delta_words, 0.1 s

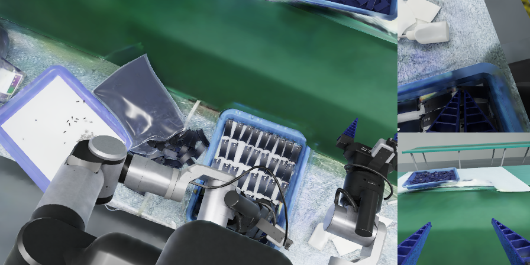R 453 1019 256, 37 24 89, 92 1 -39, 103. L 191 1137 5, 56 79 -26, -56 12 -82, 8. Camera 1155, 0 97 24, 100 0 0

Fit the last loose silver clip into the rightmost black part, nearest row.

R right 0 L left 1 down 3 away 1 tipaway 0 close 5
